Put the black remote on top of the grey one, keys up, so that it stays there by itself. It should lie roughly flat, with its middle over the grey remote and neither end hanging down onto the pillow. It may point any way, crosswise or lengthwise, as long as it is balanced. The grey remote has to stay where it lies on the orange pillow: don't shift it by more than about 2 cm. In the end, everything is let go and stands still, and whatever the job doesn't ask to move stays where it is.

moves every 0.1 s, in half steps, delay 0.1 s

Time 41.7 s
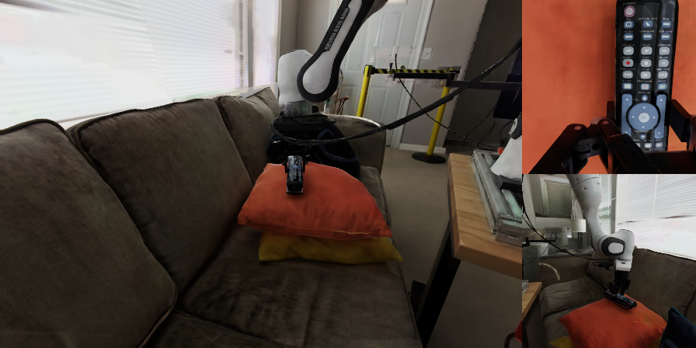C523 R529580440509599496401510512049e594427412

R499506501
R499504501501502501536
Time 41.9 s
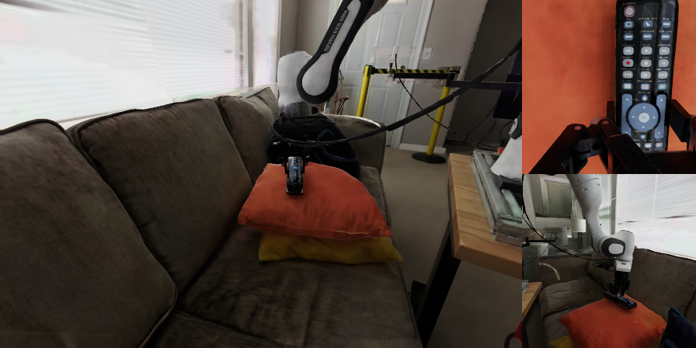C523 R529580440509599496401510512049e594427412

R499502501501502501536
R499502501501502501536
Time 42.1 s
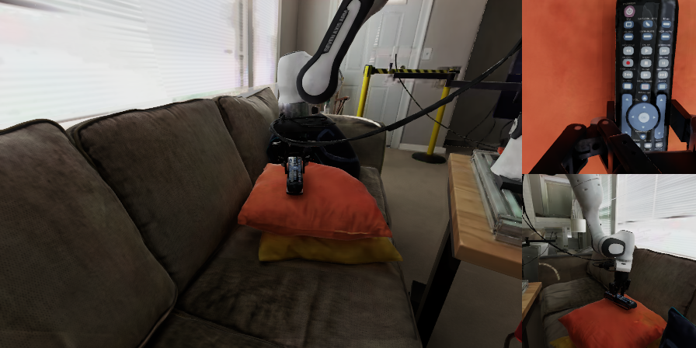C523 R529580440509599496401510512053e594427412

R499502501501502501528
R497502500501502501519
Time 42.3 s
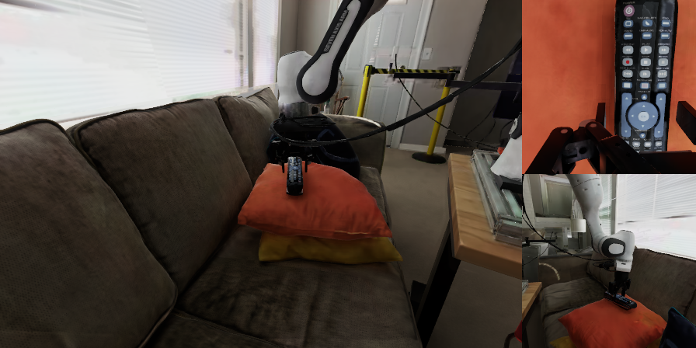C523 R529580440509599496401510512070e594427412

R499502499501502501511
R497482500
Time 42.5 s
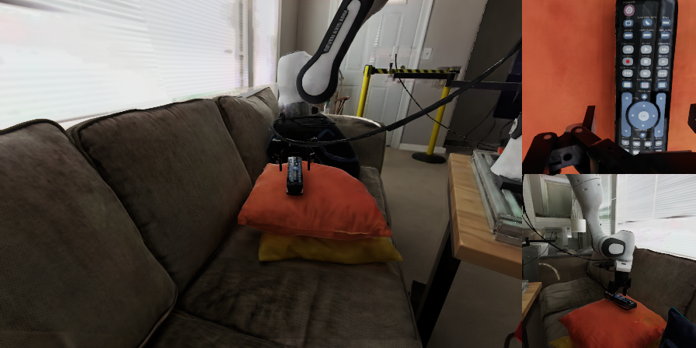C523 R529580440509599496401510512085e594427412

R496462502
R493428502
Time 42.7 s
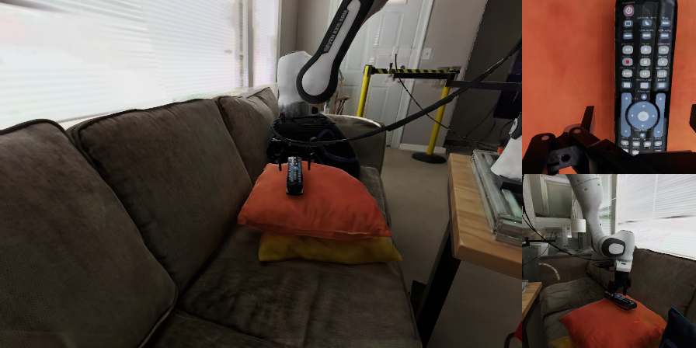C523 R528580440509600496401509512085e594427412

R496398502
R501378499
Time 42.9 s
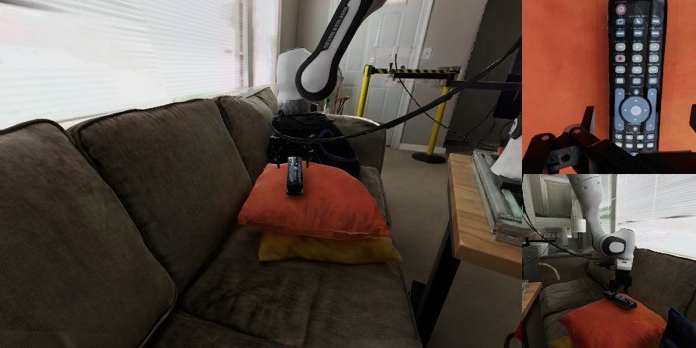C523 R526575441507600496401508513085e596425411

R510370495
R518388492
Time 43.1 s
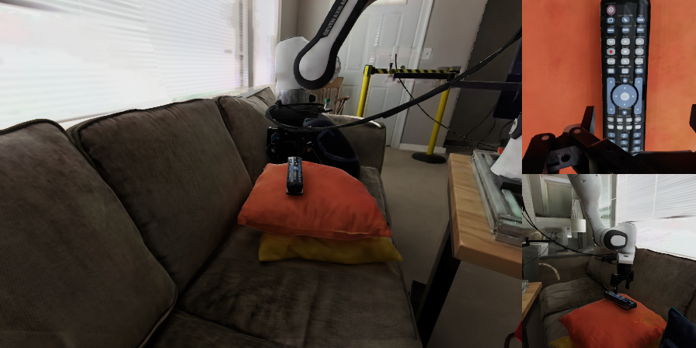C523 R525569442507600497401507513085e598422410

R525410490
R531444487
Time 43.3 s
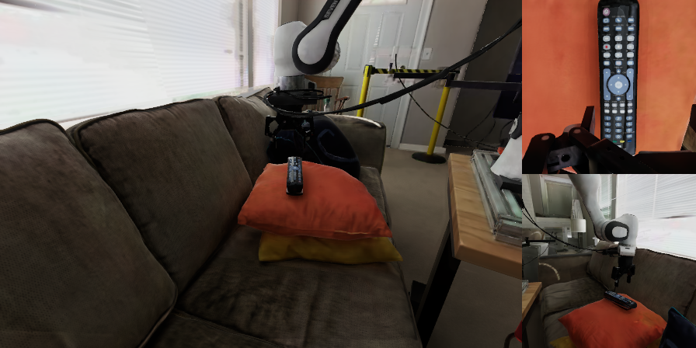C523 R524561442507600497401507513085e601418409

R531470487
R529486489
